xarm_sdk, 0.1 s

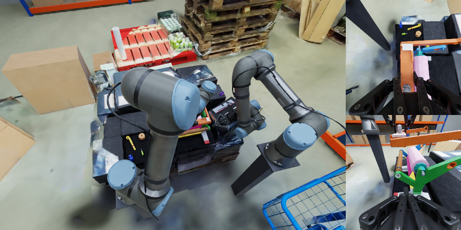R 334 -178 133, 0 87 -50, 100 1 0, 0. L 313 31 260, 0 33 -94, 100 1 1, 37. Camera -264 245 1146, 59 -12 -79, -22 -98 -1
right.set_servo_cartesian([334.1, -177.8, 132.9, 179.5, -59.9, 90.8])
right.set_gripper_position(0)
left.set_servo_cartesian([313.1, 30.5, 260.5, 179.6, -19.2, 90.9])
left.set_gripper_position(359)

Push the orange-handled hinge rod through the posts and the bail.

right.set_servo_cartesian([334.0, -177.7, 132.6, 179.4, -60.0, 90.8])
left.set_servo_cartesian([313.0, 30.6, 254.4, 179.7, -19.2, 90.8])
left.set_gripper_position(0)
